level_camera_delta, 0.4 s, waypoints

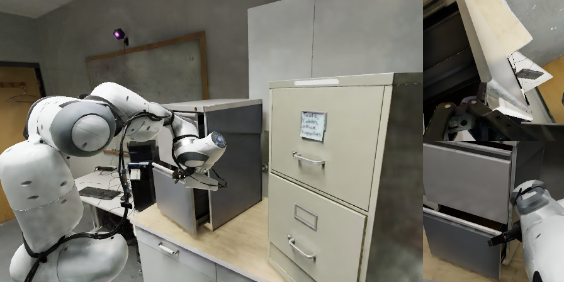R -146 421 934, -48 70 53, -88 -35 -33, 83. Camera 760, -1 24 97, 100 5 0

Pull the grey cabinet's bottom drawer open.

R513500509499500500500
